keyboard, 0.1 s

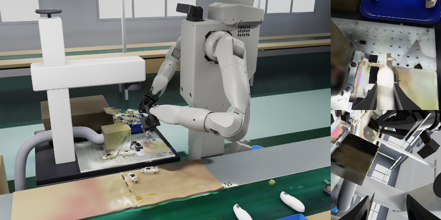R -137 698 1938, -27 5 -96, 40 -90 -16, 45. L -112 757 1779, -34 71 62, 88 1 48, 20. Camera 870, 0 34 94, 100 0 0

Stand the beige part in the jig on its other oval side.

L> a4 f2 k3 e1 j2 x5
